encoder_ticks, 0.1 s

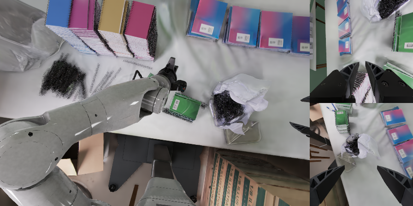R joints 70 -41 -100 -81 67 -2 68, 398 -429 282, 11 33 -94, 94 -34 0, 90. L joints -35 -65 49 -107 -65 25 -5, 504 33 206, 51 -30 -81, -82 10 -56, 27. Camera 333 83 931, 4 1 -100, 14 -99 -1
2843,1582,907,1128,2810,2026,2827,90,1647,1310,2609,830,1304,2338,1997,27

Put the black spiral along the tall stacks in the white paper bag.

2843,1582,907,1128,2810,2026,2827,90,1637,1393,2714,819,1376,2249,1988,28
